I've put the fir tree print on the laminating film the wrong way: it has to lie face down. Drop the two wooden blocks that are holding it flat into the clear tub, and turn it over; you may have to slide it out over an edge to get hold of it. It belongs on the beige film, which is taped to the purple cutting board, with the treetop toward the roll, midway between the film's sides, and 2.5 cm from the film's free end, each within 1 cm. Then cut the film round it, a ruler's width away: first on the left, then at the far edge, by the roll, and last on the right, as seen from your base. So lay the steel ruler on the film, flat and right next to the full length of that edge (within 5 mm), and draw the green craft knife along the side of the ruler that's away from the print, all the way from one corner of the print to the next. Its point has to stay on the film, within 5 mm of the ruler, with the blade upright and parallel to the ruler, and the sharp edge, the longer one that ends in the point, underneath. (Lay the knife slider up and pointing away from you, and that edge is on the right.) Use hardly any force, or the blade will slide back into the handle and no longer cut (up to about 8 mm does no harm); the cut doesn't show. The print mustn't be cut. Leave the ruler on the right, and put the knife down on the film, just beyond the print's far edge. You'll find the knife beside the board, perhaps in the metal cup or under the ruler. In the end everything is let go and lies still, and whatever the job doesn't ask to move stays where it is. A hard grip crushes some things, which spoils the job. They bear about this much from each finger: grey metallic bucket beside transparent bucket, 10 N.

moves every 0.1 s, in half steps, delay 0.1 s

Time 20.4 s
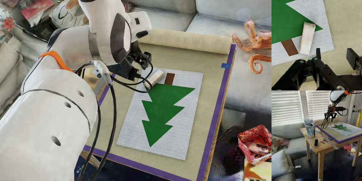C556 R470661381507598517418496557051e455576252

R535504478491522498500
R530500481493520496500
R527498484493518496500
R527498484493516496500
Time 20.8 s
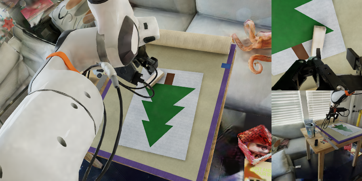C556 R473663379508599514422497563051e456576252

R529498485494516498500
R529498485494516498500
R527498487494516498500
R525496487494516498500
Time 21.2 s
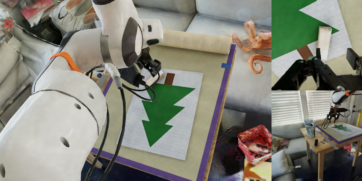C556 R476665377508599512426498567051e456576252

R519494490494512498500
R514492493494510498500
R511490494495508496500
R510490495495508496500
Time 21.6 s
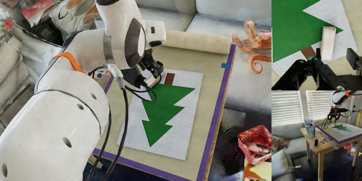C556 R477666376508599511427498569051e457576252

R508490497495508496500
R508490497495508496500
R508488499497506497500
R506488502
R505492504
